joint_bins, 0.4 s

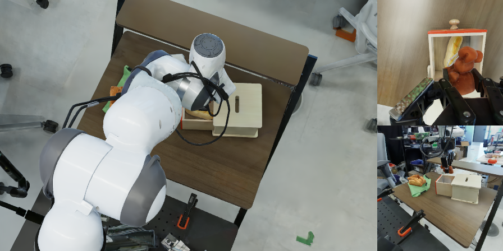R joints 3 33 -5 -108 3 142 64, 635 -18 160, 0 1 -100, 92 38 0, 42. Camera 173 -187 1412, 28 13 -95, 43 -90 0

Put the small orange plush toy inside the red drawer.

128 128 128 128 128 128 128 117
